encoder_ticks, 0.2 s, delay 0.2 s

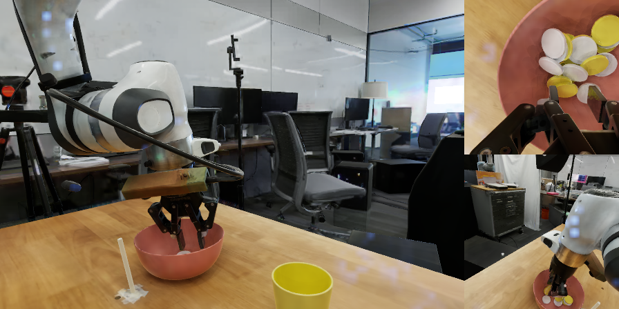R joints 12 30 -1 -130 -12 171 -21, 558 124 41, 20 1 -98, -68 73 -13, 39. Camera 270 -352 296, 63 76 -14, 77 -64 -2
2185,2384,2041,564,1917,3995,1809,39

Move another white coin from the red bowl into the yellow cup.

2187,2431,2037,591,1915,4036,1810,39
